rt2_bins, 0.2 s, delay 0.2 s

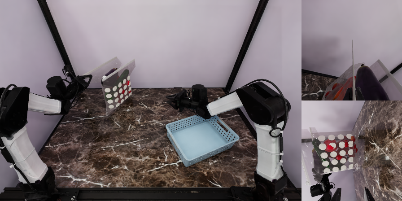R 458 -86 131, 55 80 -23, -14 -19 -97, 29. L 501 344 253, 89 -44 8, -37 -61 71, 1. Camera -180 8 658, 77 1 -64, 0 -100 -1

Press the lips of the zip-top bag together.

0 128 128 128 128 128 128 174 128 128 128 129 128 129 255
